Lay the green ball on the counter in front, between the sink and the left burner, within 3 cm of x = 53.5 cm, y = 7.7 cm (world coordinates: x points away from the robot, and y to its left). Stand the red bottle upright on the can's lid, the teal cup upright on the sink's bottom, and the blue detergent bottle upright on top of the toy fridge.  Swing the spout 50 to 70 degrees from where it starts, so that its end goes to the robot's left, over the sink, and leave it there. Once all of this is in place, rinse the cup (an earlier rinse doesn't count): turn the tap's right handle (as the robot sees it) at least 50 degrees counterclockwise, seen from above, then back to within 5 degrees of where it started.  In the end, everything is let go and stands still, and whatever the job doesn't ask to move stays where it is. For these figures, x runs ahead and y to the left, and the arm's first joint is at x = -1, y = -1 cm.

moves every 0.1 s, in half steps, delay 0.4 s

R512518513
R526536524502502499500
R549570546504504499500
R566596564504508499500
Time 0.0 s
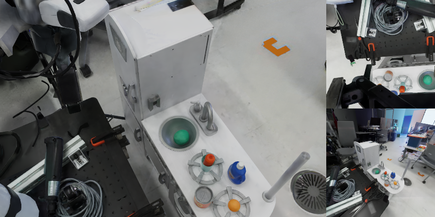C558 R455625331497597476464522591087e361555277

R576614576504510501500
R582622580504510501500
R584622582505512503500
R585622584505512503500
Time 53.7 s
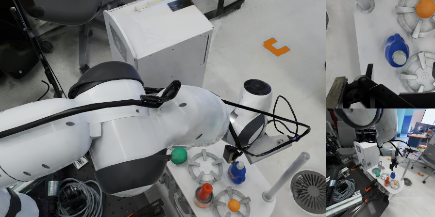C558 R567747352509598485410502457083e481612309

R498508494500498506500
R499508496502500506500
R499506498
hold
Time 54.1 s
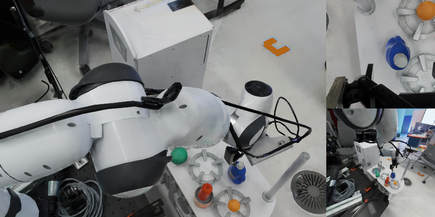C558 R568747351509598485410502457083e481613309

hold
R497498505
R497498505
hold
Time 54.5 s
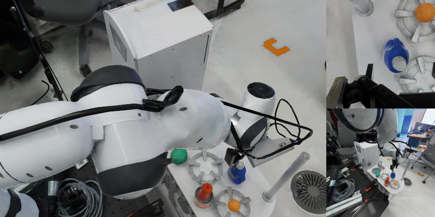C558 R568748350507599485410500457083e481614309

hold
hold
hold
R498520499500506500500
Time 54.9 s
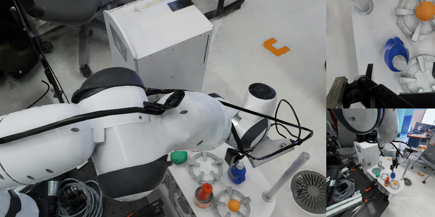C558 R568748351507599486410500457083e482615308

R493540498500512500500
R496562499500512500500
R499578498498510499500
R506586500497506497500
R511590501496504495500
R516580504498504494500
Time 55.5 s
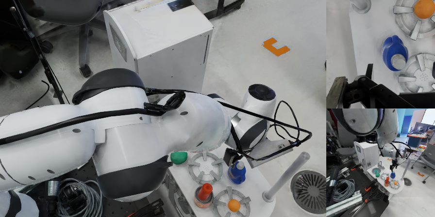C558 R566752351505599486409499459083e482618309

R519570507498502492500
R521546507498502492500
R521526507498500492500
R521510507498500492500
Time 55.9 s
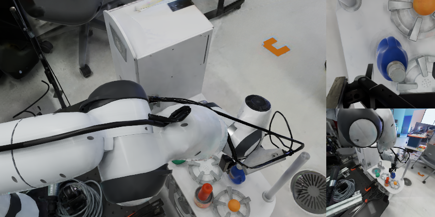C558 R564764350502599486408497461083e482627310

R519502507498498492500
R516500504498498494500
R513500502498498494500
R509502504498498494460
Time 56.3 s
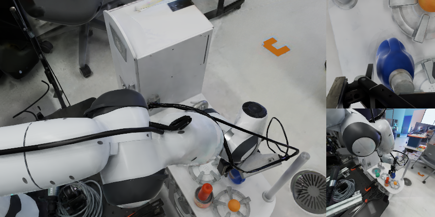C558 R565770350503599486407497462083e481633311

R506502505499500496460
R503504503499500498460
R502502501502502499460
R501502498502502499460
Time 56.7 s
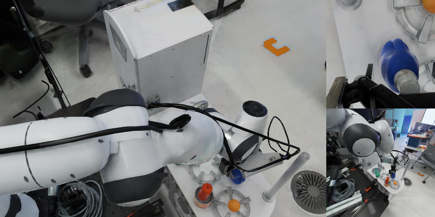C558 R566769350505599485408499462080e481634312

R501500498502502499460
R499502498500502500460
R497502497500502500460
R497502497500502500460
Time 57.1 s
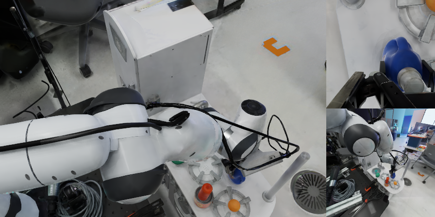C558 R567769351506599485408500461048e481635313

hold
hold
hold
hold
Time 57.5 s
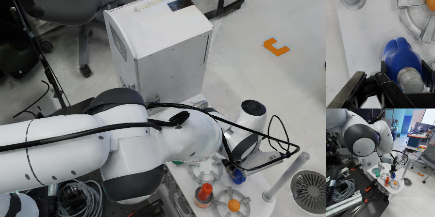C558 R567769351506599485408500462048e481635313

R486486494
R472470489
R474448491
R477426492
R486406494
R493396496
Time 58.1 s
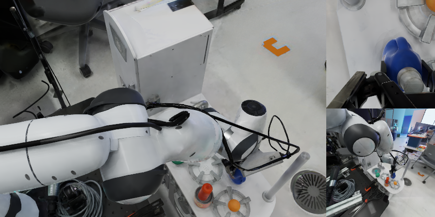C558 R567769351506599486407501463048e481633312

R488416495
R482442495
R476464495497498505490
R474476497497498505490
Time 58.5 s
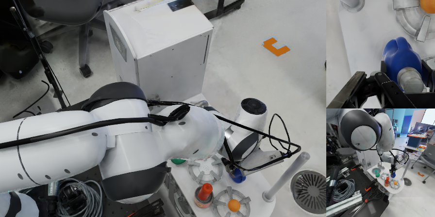C558 R567762350507599487407502463048e482627311

R477480498
R481478499
R487478500
R491480498
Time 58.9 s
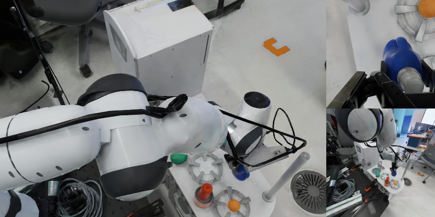C558 R567757350507599486407502463048e482621310

R494488495
R497496497
hold
R500506500
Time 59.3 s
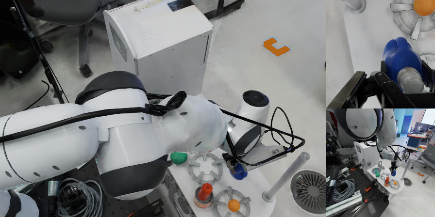C558 R565755350507599486407501462048e482619310

R502506501
R502504501
R505504503
R505504503
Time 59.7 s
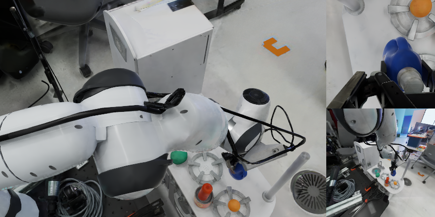C558 R564754350506599485408500462048e482617310

R504504501
R504504501
R505504503
R503474503
R502444506
R492402517
R480366525
R459352539
R440348551
R422360562
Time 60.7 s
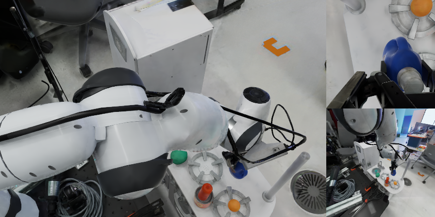C558 R566750351507599486407501462048e481613310

R414372569
R410380572
R411384574
R413384573
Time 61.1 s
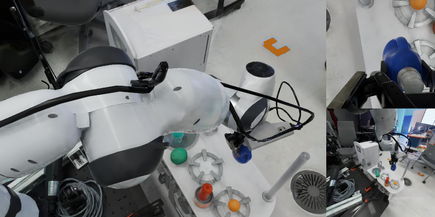C558 R563730360508599486408502462048e478601310

R417384572
R419384572
R421384573
R421386573
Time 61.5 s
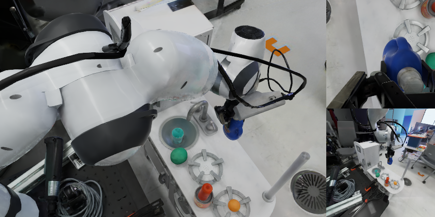C558 R553713374507599486408501461048e472588314

R422388575
R422388575
R424390576
R428392581
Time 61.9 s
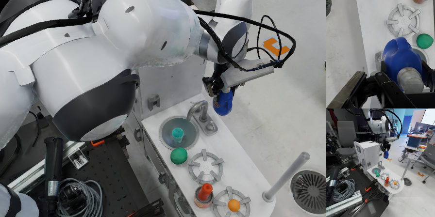C558 R544696387507599486408501461048e465579317

R430394587
R437414585
R441434584
R446450580
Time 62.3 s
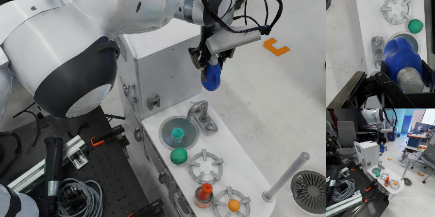C558 R533680400507599485408501461048e459573321

R462468557
R463480561
R460488570502502506490
R453490582502502506490
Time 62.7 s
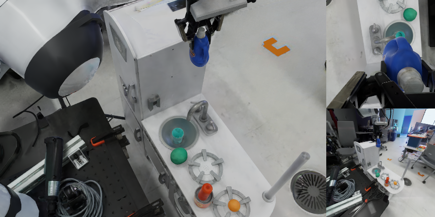C558 R524669412508598485408502461048e454571326

R460496570502502506490
R460498576502502506490
R458500579502502506490
R455502588
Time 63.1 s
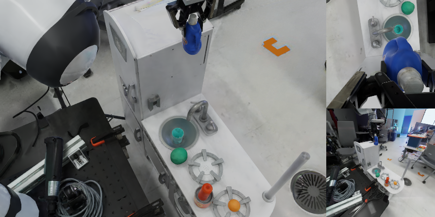C558 R519665420509598484408502462048e452572330

R465502573
R464504577
R468506576
R469506573
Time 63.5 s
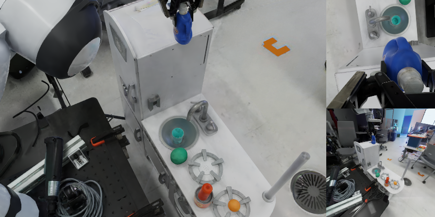C558 R512664430508599485408501462048e452576336

R475516565
R481524556
R491524540
R500526527
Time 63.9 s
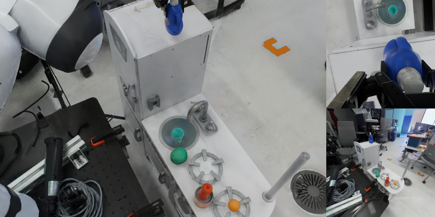C558 R506665440506599485407500462048e450581342

R504524520
R504522515
R503520516
R503518516
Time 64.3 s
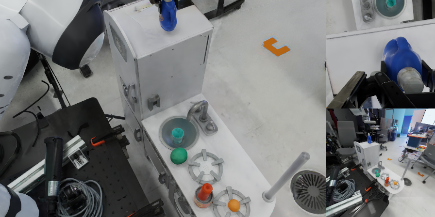C558 R502669445505599485407499462048e450585346

R503518516
R503518518
R503516518
R503512518
